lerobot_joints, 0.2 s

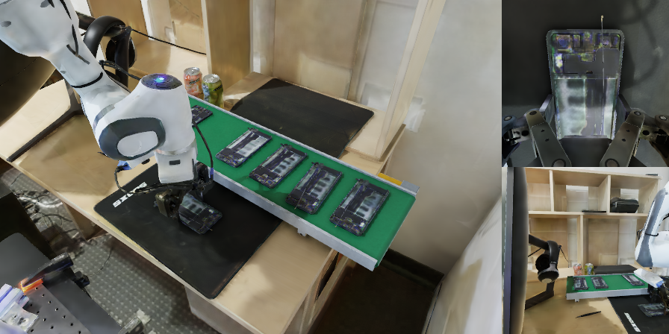R joints 26 25 -22 -143 31 163 66, 456 -11 10, 0 0 -100, -100 1 0, 76. Camera 102 -468 646, 60 44 -67, 59 -81 -1
{"j1.pos": 26.5, "j2.pos": 24.5, "j3.pos": -22.3, "j4.pos": -142.6, "j5.pos": 30.8, "j6.pos": 163.2, "j7.pos": 65.6, "grip.pos": 86}

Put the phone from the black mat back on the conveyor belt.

{"j1.pos": 28.6, "j2.pos": 21.9, "j3.pos": -25.2, "j4.pos": -143.3, "j5.pos": 27.6, "j6.pos": 161.2, "j7.pos": 67.9, "grip.pos": 40}
